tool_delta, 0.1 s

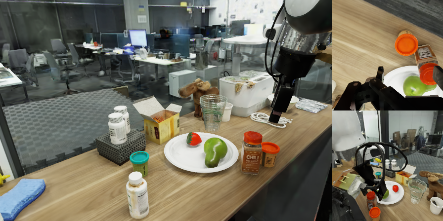R 268 224 512, -10 98 17, -44 11 -89, 71. Camera 376, -1 37 93, 100 4 0

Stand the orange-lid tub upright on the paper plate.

R504504522493495485501
